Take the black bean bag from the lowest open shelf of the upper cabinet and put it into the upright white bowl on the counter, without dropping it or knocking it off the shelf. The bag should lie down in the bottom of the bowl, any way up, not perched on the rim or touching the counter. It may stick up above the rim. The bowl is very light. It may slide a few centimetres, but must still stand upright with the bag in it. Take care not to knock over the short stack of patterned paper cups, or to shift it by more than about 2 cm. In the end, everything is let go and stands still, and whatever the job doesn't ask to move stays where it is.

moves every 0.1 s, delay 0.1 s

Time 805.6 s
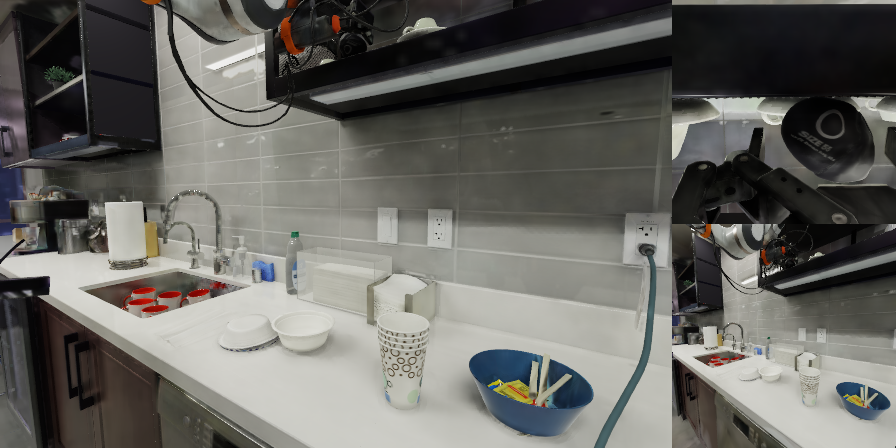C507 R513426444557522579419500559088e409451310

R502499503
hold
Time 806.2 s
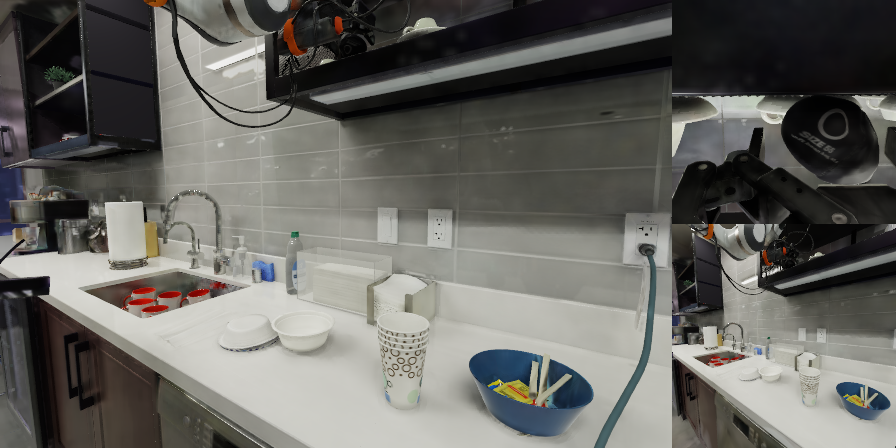C507 R513426445557522579419500559088e409451311

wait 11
R499501499500500500460
R499501499500500500460
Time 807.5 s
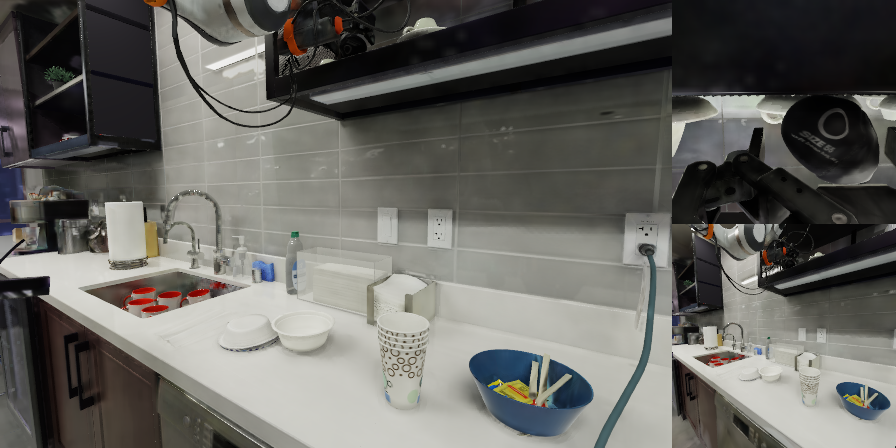C507 R513426445557522579419500559086e409451311

R499501499500500500460
R499501499500500500460
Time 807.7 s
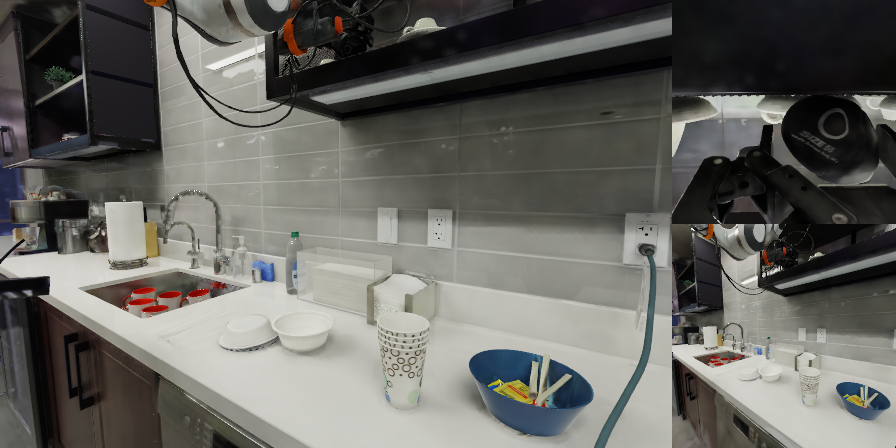C507 R513426445557522579419500559067e409451311

R499501499500500500460
R499501499500500500460
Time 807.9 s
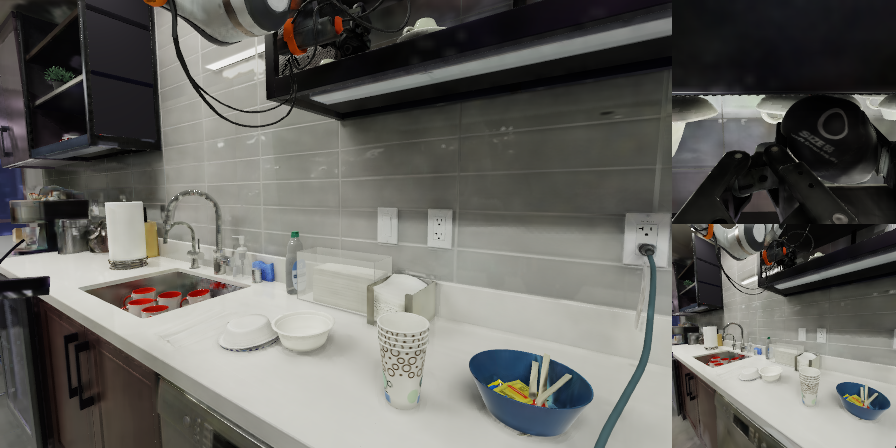C507 R513426445557522579419500559052e409451311

R499502499500500500460
R499501499500500500460
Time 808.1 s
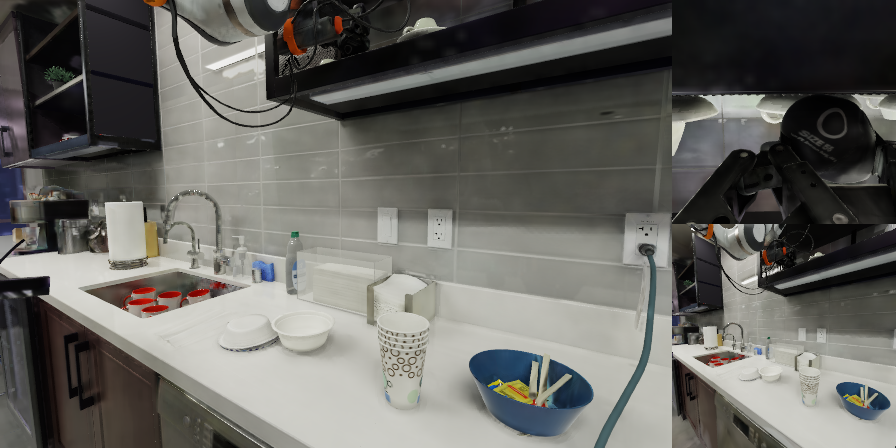C507 R513426445557522579419500559052e409451311

R500501499500500500460
hold
